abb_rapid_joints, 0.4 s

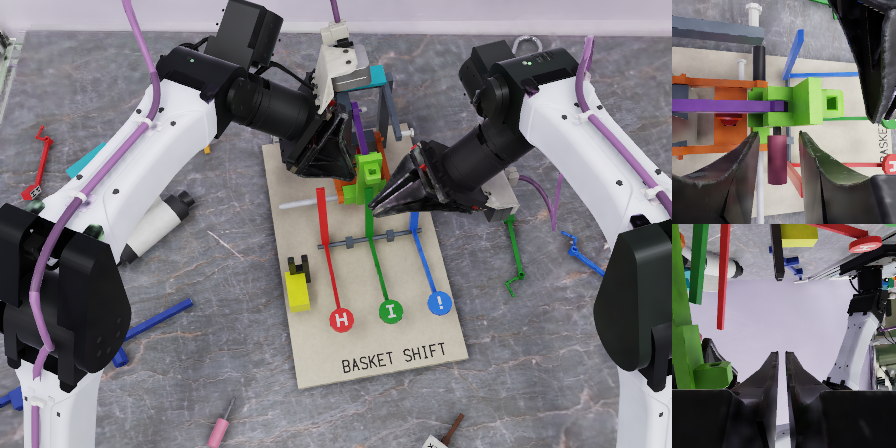R joints 17 125 108 -77 -44 92, 353 -44 168, -25 66 -71, -96 -27 9, 5. L joints -23 127 113 -46 51 35, 422 1 162, -1 -84 -54, -95 -16 26, 28. Camera 5 6 868, 42 1 -91, 0 -100 -1
T_ROB_R: MoveAbsJ [16.9,124.9,108.3,-77.3,-44.2,92.1], vmax, fine, tool0;
T_ROB_R: g_MoveTo 5.3;
T_ROB_L: MoveAbsJ [-22.7,126.8,113.3,-46.1,50.8,34.9], vmax, fine, tool0;
T_ROB_L: g_MoveTo 28.0;

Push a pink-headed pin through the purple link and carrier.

T_ROB_R: g_MoveTo 5.1;
T_ROB_L: MoveAbsJ [-21.9,126.3,112.7,-45.8,51.4,35.9], vmax, fine, tool0;
T_ROB_L: g_MoveTo 28.6;
